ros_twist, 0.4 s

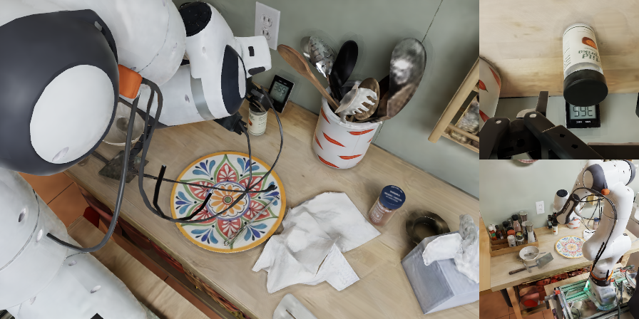R 544 90 148, 46 -3 -89, 5 100 0, 77. Camera 15 -271 821, 46 34 -82, 60 -80 1

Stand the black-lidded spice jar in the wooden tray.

twist: {linear: {x: 0.070, y: 0.002, z: -0.100}, angular: {x: 0.00, y: 0.00, z: 0.00}}
gripper: {position: 0.076}
